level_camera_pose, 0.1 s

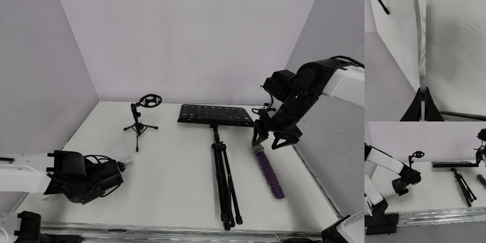R 273 384 334, -17 99 0, -99 -17 3, 65. L -304 513 279, -37 75 55, 40 66 -63, 8. Camera 591, 1 66 75, 100 -2 0
R568596333483599500401483503065 L424628320463575555540566437008

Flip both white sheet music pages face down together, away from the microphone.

R568596333483599500401483503066 L422629318459571557539570440000
